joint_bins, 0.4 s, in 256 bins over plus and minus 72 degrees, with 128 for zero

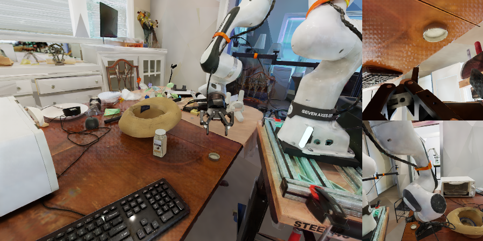R joints -65 31 39 -151 24 139 -150, 286 22 96, -20 71 -67, -97 -23 6, 71. Camera 264 665 421, 24 -88 -41, -95 -30 8

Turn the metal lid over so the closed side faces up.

121 136 127 132 118 123 128 206
